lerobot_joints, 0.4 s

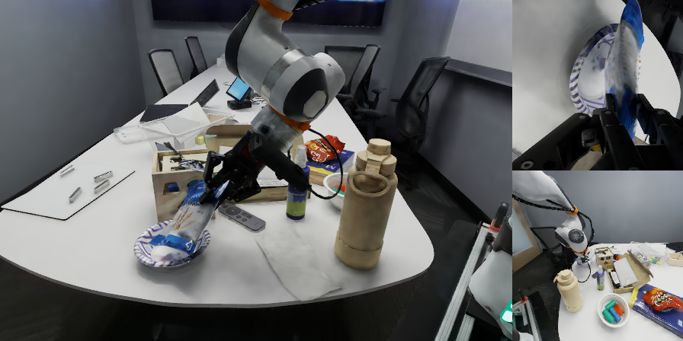R joints 37 13 -13 -138 111 157 -51, 497 242 127, 37 54 -75, 37 66 66, 25. Camera 78 566 448, 61 -67 -43, -73 -68 2
{"j1.pos": 37.1, "j2.pos": 12.9, "j3.pos": -12.8, "j4.pos": -138.1, "j5.pos": 111.4, "j6.pos": 157.3, "j7.pos": -50.7, "grip.pos": 29}

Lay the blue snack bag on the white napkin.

{"j1.pos": 37.9, "j2.pos": 9.5, "j3.pos": -12.9, "j4.pos": -140.3, "j5.pos": 111.6, "j6.pos": 158.3, "j7.pos": -50.6, "grip.pos": 29}
